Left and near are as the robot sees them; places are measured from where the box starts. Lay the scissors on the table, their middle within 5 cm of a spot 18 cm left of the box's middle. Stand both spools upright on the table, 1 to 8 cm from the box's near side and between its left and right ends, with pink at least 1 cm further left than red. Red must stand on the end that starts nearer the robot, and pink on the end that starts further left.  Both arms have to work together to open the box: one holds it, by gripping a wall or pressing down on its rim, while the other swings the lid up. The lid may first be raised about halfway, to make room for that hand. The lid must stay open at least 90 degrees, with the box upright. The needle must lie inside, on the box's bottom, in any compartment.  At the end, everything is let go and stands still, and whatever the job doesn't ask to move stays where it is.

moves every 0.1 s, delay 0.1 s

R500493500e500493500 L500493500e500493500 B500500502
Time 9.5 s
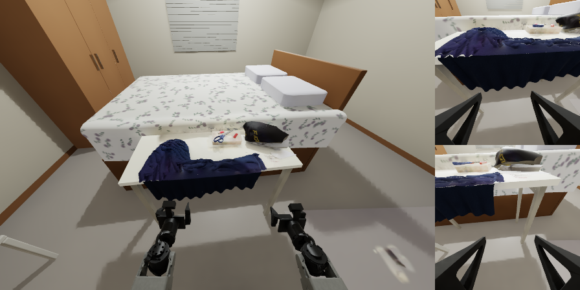C540 R575661328498536593600501501089e570648169 L456656330500533595600501499089e459648170 E500540

R499486500e500486500 L500487499e501486499
R500481500e500480500 L500481499e501480499
R500479500e500478500 L500479499e500478499
R500478500e500478500 L500478499e500478499
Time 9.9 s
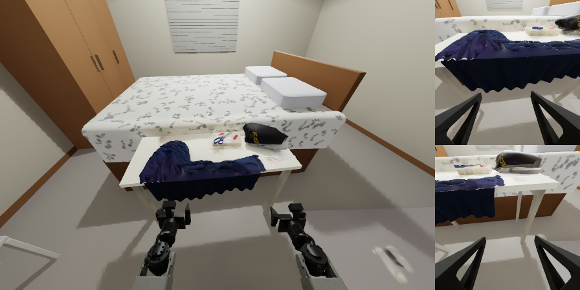C540 R574656327497536593600501503089e572644167 L456651327499533595600501501089e461644168 E500540

R500479500e500478500 L499478499e500478499
R500478500e500478500 L500478499e500478500
R499478500e500478500 L500478500e500478500
R499478500e500478500 L500478500e500478500
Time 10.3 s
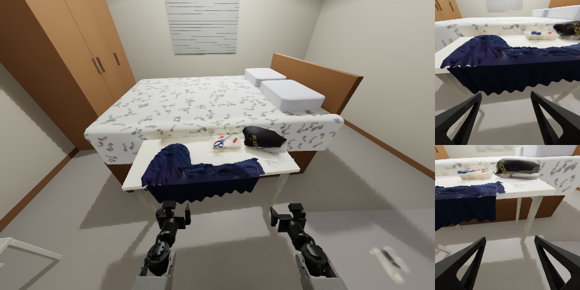C540 R571656324498536593600501502089e567644165 L453651326500533595600501500089e456644166 E500540

R500478500e500477500 L500478500e500477500
R500479500e500477500 L500478499e500477499
R500479500e500478500 L500477499e500478499
R500479500e501478500 L500478499e500478500
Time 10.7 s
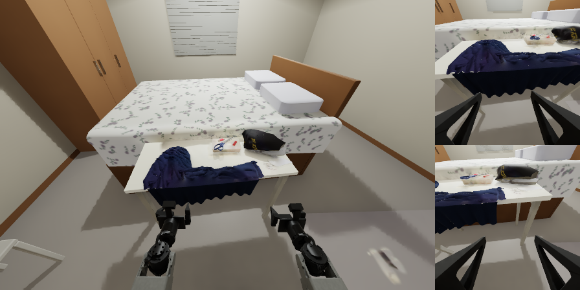C540 R573656325498536593600501502089e569643166 L455650327500533595600501499089e458644168 E500540

R500479500e500478500 L500478500e500478500
R500479500e500478500 L500477500e500478500
R500479499e501477500 L500478500e500478500
R499479499e501477500 L500478499e501477499
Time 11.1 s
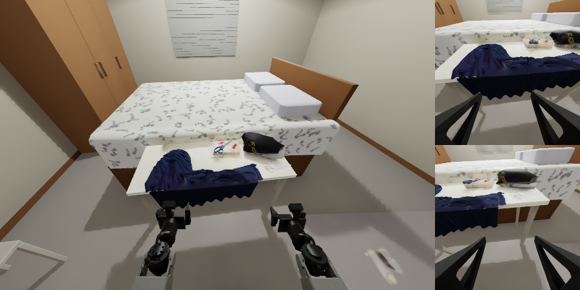C540 R571654326497536593600501503089e568641167 L452648327499533595600501500089e457642168 E500540

R500479500e500478500 L500478499e500477499
R500478500e500478500 L500478499e500478500
R500479500e501478500 L499478500e500478500
R500479500e500478500 L500478500e500478500
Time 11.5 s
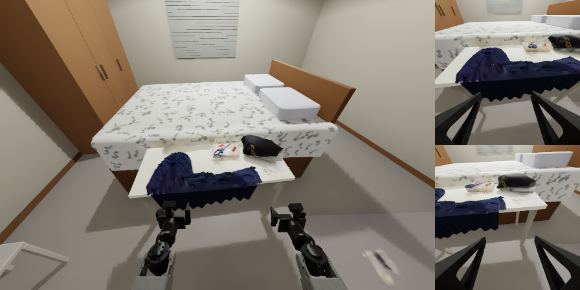C540 R572658327498536593600501502089e568646168 L454653330500533595600501499089e457646170 E500540

R500479500e500478500 L500478500e500478500
R500479500e501478500 L500478499e500477499
R500479500e501478500 L500478499e500477499
R500479500e500478500 L500478499e500477500
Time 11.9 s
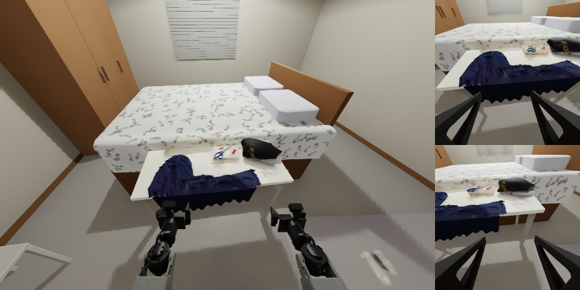C540 R571653326499536593600501501089e565641167 L453648329501533595600501498089e454641169 E500540

R500479500e500478500 L500478500e500478500
R500479500e501478500 L500477500e500478500
R500478500e500478500 L500477500e500478500
R500479500e500477500 L500478500e501477500
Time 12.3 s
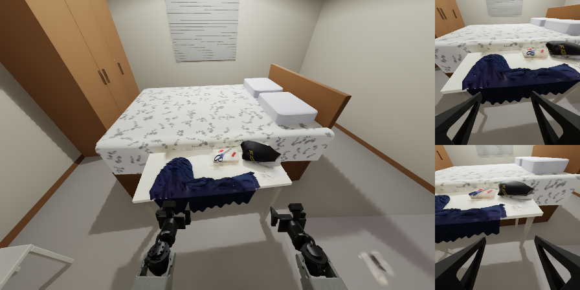C541 R571659325497536593600501502089e568646166 L453654326500533595600501500089e457647166 E500540

R500479500e500477500 L500477500e500477500
R499479500e501478500 L500478500e500478500
R499479499e501478500 L500478499e500478499
R500479499e501478500 L499478499e500478499
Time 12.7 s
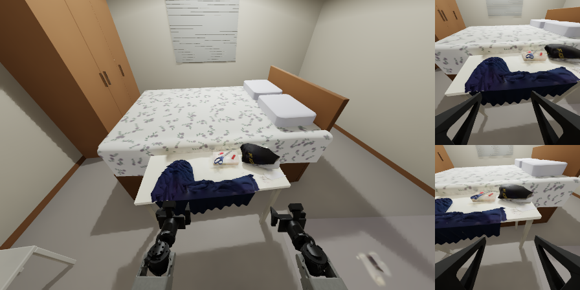C540 R572657326497536593600501503089e570645167 L454652326499533595600501501089e459645167 E500540

R500479500e500478500 L500478500e500478500
R500478500e500478500 L500477500e500478500
R500478500e501478500 L500477500e500478500
R500479500e501478500 L500478500e500477500
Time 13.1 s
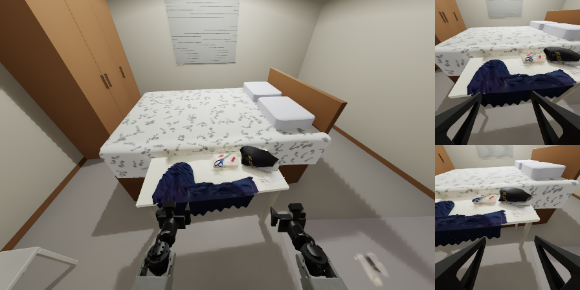C540 R574659324498536593600501502089e570646165 L455654326500533595600501500089e459647166 E500540

R500478500e501478500 L500478500e500477500
R500479500e500478500 L500478499e500477499
R500479500e500478500 L499478499e500478499
R500486500e501485500 L499485500e500485500
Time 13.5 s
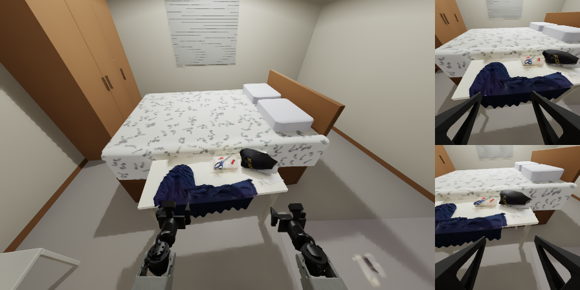C540 R573655326498536593600501502089e569644167 L455650328500533595600501500089e458644168 E500540

R500493500e501492500 L500492500e500492500
R500498500e501497500 L500497500e500497500
Re500498500 Le500498500
Re500498500 Le500498500
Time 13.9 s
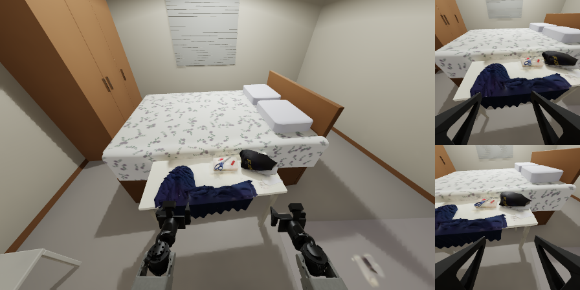C540 R577654329497536593600501502089e574642170 L459648330500533595600501500089e463642171 E500540

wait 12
B505500500
B510500500
B515499501
B519499501
B520499501
B520498501
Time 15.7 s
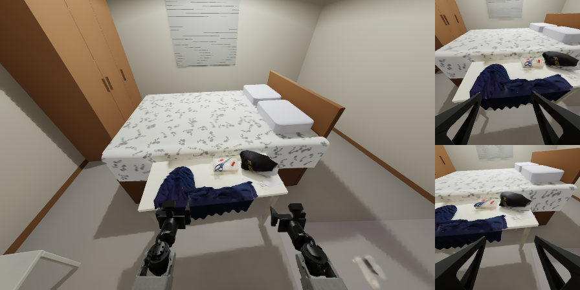C540 R576659324498536593600501502089e572647165 L458654326500533595600501500089e461648166 E500540

B520498501
B520498501
B520497500
B520497500
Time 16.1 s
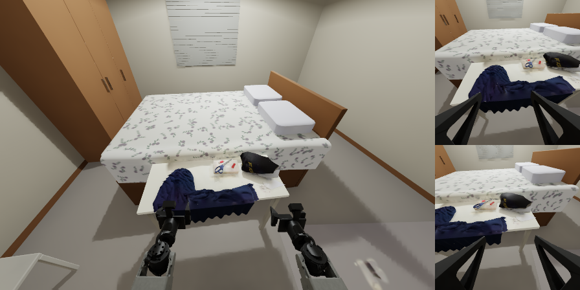C540 R573658325498536593600501502089e570646166 L455653327500533595600501500089e459647167 E500540

B520497501
B520497501
B520498501
B520498501
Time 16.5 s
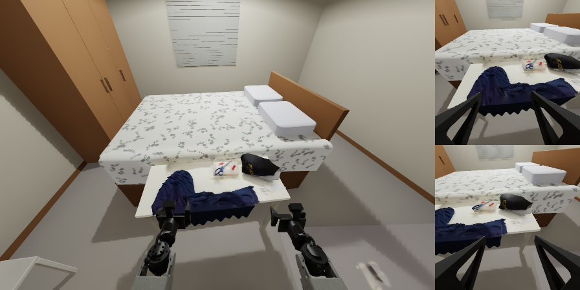C540 R572658326498536593600501502089e567646167 L454653329500533595600501499089e457646169 E500540

B520498501
B520497501
B520497501
B520497501
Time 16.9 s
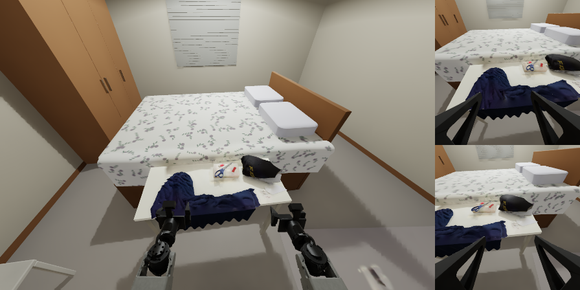C540 R573657326498536593600501502089e569644167 L455651328500533595600501499089e458645169 E500540

B520497501
B520497501
B520497500
B520498500
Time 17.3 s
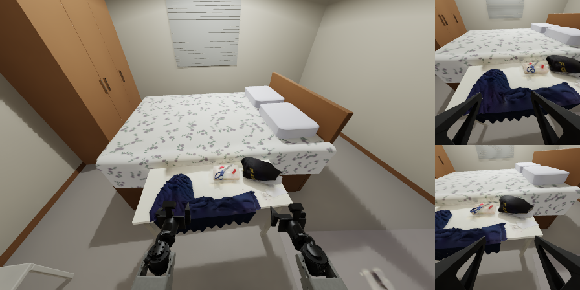C540 R571657327498536593600501502089e566645168 L452652330500533595600501499089e455646170 E500540

B520498501
B520498501
B520497501
B520497501
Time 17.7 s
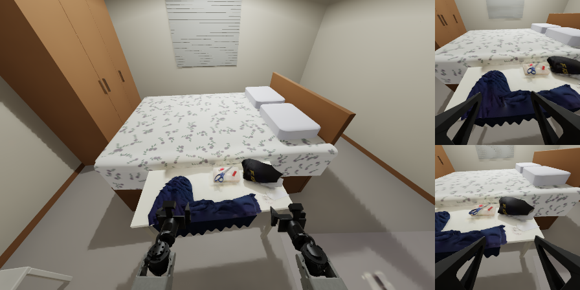C540 R573659329498536593600501502089e569647170 L454654331500533595600501500089e458648171 E500540

B520497501
B520497501
B520497501
B520497501
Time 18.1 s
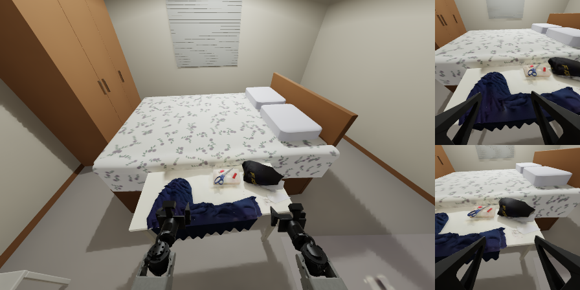C540 R572658327498536593600501502089e568645168 L454652328500533595600501500089e458646169 E500540

B520498501
B520498501
B520498500
B519497500
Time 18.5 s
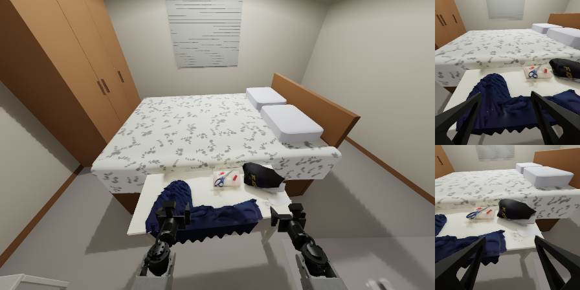C539 R572656329498536593600501502089e569643170 L454650331500533595600501500089e458644171 E500540

B520497501
B520497501
B520497501
B520498501
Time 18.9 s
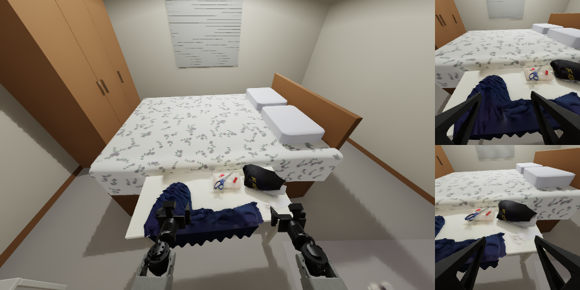C541 R574658329495536593600501505089e574646170 L455653327497533595600501502089e463646168 E500540

B520498501
B520498501
B520497501
B520497501
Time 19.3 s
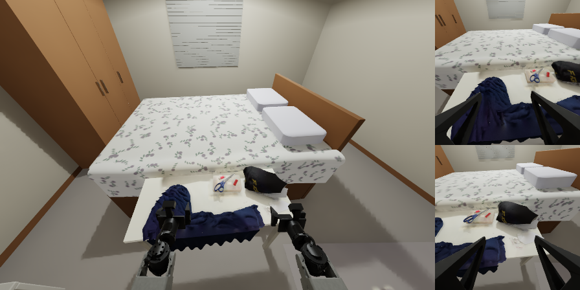C540 R573657327498536593600501502089e569645168 L455652330500533595600501499089e458646170 E500540

B520497501
B520497501
B520497500
B520497500
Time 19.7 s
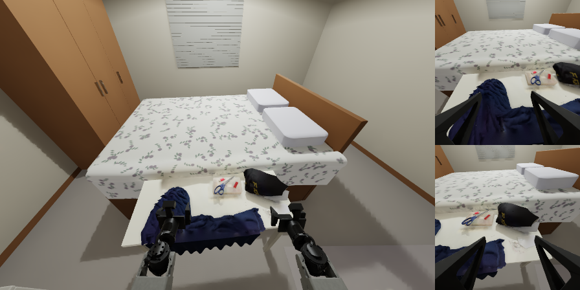C540 R573656327498536593600501502089e569644168 L455651329500533595600501500089e458645169 E500540

B520497501
B519498501
B519498501
B519498501
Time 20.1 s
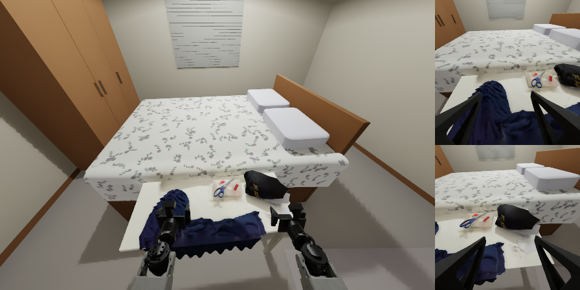C539 R573656328497536593600501502089e570644169 L455650330500533595600501500089e459644170 E500540

B520497501
B520497501
B520497500
B520497501
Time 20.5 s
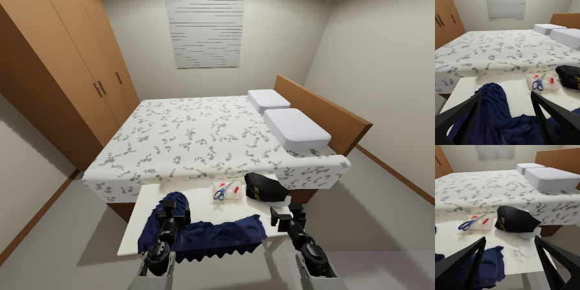C540 R575660329498536593600501502089e571648170 L457655331500533595600501500089e460649171 E500540

B520497501
B520497501
B520498501
B520498501
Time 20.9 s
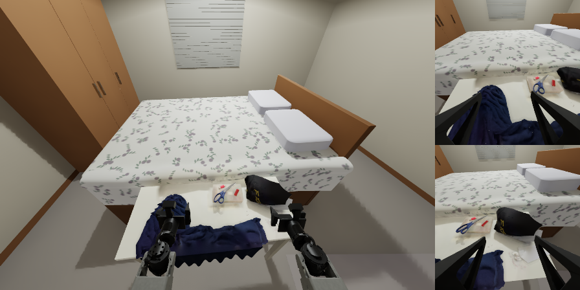C540 R572659326497536593600501503089e570647167 L454654327499533595600501500089e459647167 E500540

B520498501
B520497500
B520497500
B520497501
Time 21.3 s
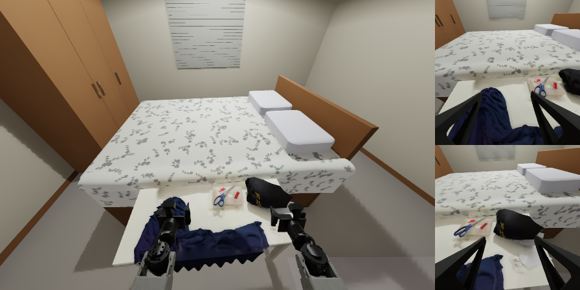C540 R570660323498536593600501502089e566648164 L452655325500533595600501500089e455648165 E500540

B520497501
B520498501
B520498501
B520498501
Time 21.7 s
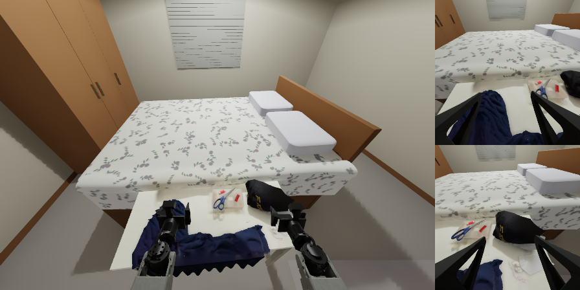C540 R572658328497536593600501502089e569646168 L454653329500533595600501500089e458646169 E500540

B520497501
B520497501
B520497501
B520497500
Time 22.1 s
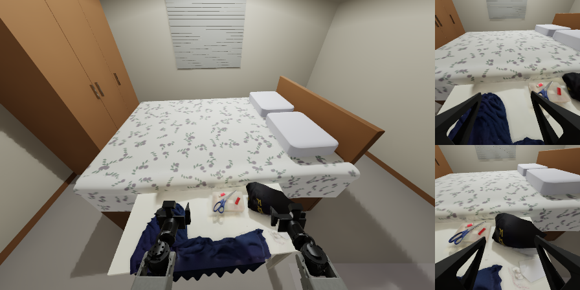C540 R571660328498536593600501502089e567647169 L453654330500533595600501500089e456648170 E500540

B520497501
B520497501
B520497501
B520498501
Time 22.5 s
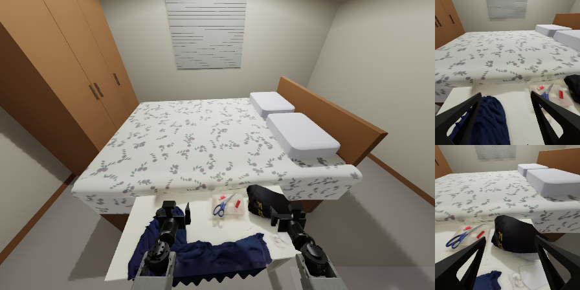C540 R574658328496536593600501504089e573646168 L456653327499533595600501501089e462647168 E500540

B520498501
B520498500
B519497500
B519497501
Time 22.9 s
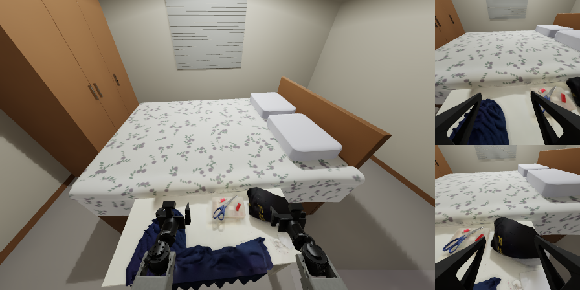C539 R572655334497536593600501503089e570643175 L454650334499533595600501501089e459644175 E500540

B519497501
B520497501
B520498501
B520498501
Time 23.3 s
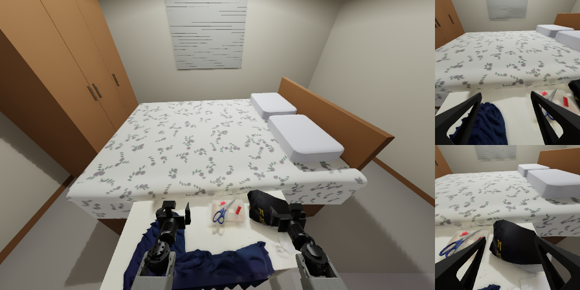C540 R572661326497536593600501502089e569648167 L454655327500533595600501500089e459649168 E500540

B520498501
B520497501
B520497501
B520497501
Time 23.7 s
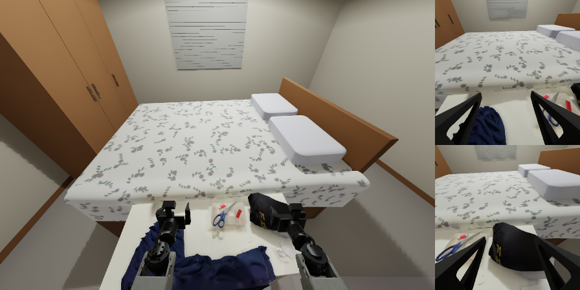C540 R577657329498536593600501502089e573645170 L459652332500533595600501499089e462646172 E500540

B520497501
B515498500
B510498500
B505498500
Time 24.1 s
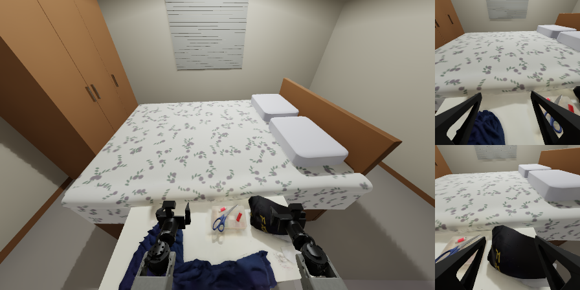C540 R575657322498536593600501502089e571645163 L457652324500533595600501500089e461645164 E500540

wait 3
L502499500e500499501
L505499502500501499500e499500503
L510499506500502499500e497501506
L517500509499504498500e495503510
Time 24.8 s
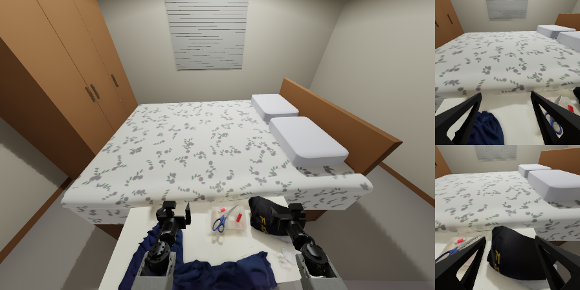C540 R575657322498536593600501502089e571645163 L460652324502533594600500498089e460646165 E500540

L522501512499505497500e493504514
L524500514499505497500e491505517
L529501515498507498500e490506519
L532501516498508498500e489506522
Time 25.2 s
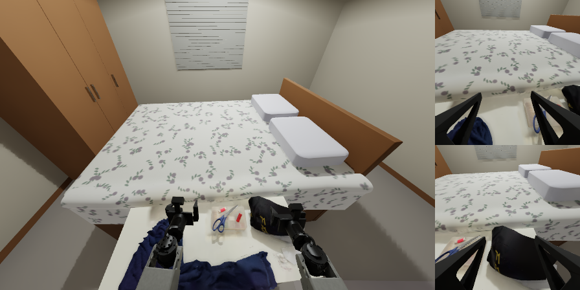C540 R575657322498536593600501502089e571645163 L469653329510535593599496491089e458648170 E500540

L535501517498508497500e488506525
L538502517498509497500e487506527
L539503516498510499500e485505529
L540504515497510500500e484505531
